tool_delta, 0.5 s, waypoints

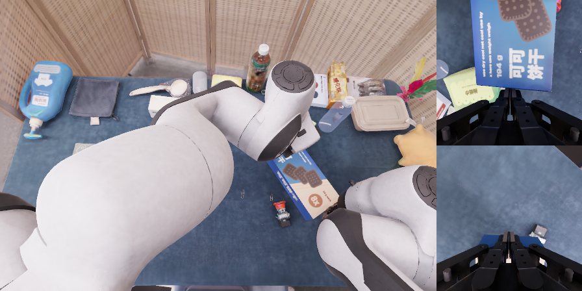R 305 672 81, -2 100 3, -82 0 -58, 1. L 185 665 280, 17 98 7, -85 19 -49, 1. Camera 819, 2 93 36, 100 -2 0

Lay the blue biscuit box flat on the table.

R430542491499499483499 L463584476503498483499
